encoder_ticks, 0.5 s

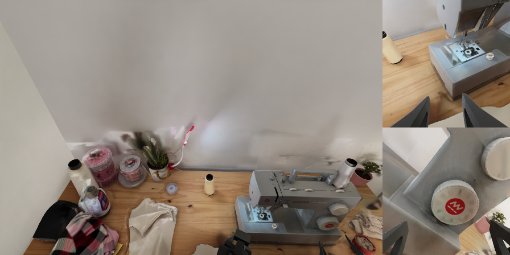R joints 7 -66 51 90 -11 19 -56, 442 -460 134, 100 -3 0, -2 -72 69, 88. L joints 3 25 -59 -110 29 20 -36, 423 -103 187, 81 -41 -42, -45 -89 0, 35. Torso joints -150. Base. Camera 153 62 877, 79 0 -61, 1 -100 1
2131,1296,2624,3075,1918,2268,1409,88,2084,2332,1379,799,2382,2280,1635,35,-150,0,0,2048

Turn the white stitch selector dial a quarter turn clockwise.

2101,1302,2614,3043,1908,2267,1449,90,2084,2332,1379,799,2382,2280,1635,36,-150,0,0,2048
